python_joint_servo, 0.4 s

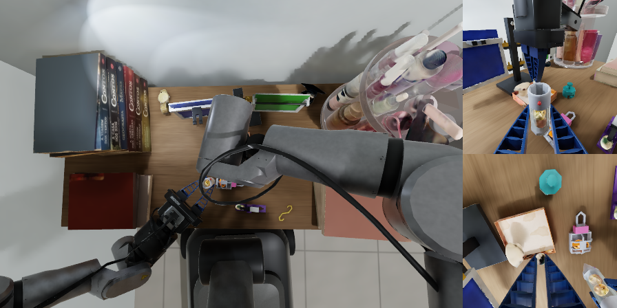R joints -89 -28 96 -79 93 -64 -93, 364 -8 85, 0 0 -100, -97 22 0, 10. L joints -28 51 -97 -94 -105 56 -56, 285 58 91, 69 -71 -11, -72 -70 1, 26. Camera 319 -39 700, 7 4 -100, -5 -100 -5
right.servo_j([-1.550, -0.482, 1.675, -1.374, 1.624, -1.114, -1.631])
right.gripper.move(0.010)
left.servo_j([-0.490, 0.884, -1.702, -1.632, -1.835, 0.972, -0.974])
left.gripper.move(0.026)

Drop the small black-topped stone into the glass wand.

right.servo_j([-1.716, -0.451, 1.607, -1.618, 1.579, -1.226, -1.838])
right.gripper.move(0.003)
left.gripper.move(0.000)
